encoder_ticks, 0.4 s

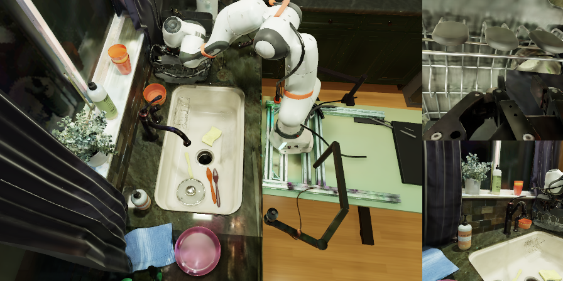R joints -24 15 1 -114 -32 145 80, 606 -305 172, 18 -42 -89, 98 20 10, 35. Camera 261 698 1221, 7 -45 -89, -99 -14 -1
1774,2214,2062,749,1678,3694,2962,35

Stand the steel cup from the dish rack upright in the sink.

1603,2349,2168,892,1970,3671,2615,35
